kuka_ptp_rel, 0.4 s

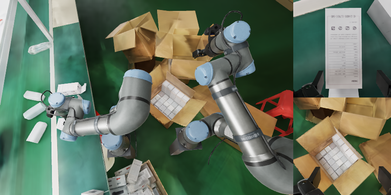R joints -72 -54 -111 -77 81 14, 372 -311 423, 48 -1 -88, 1 -100 2, 88. L joints -10 -68 -145 -43 92 -8, 179 556 116, 1 25 -97, 100 -4 0, 80. Camera -179 44 1029, 46 -2 -89, -9 -100 -2

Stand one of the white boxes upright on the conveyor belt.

L: PTP_REL {A1 1.58, A2 -3.45, A3 -3.07, A4 6.07, A5 -0.59, A6 1.47}
L: GRIP(85.9)
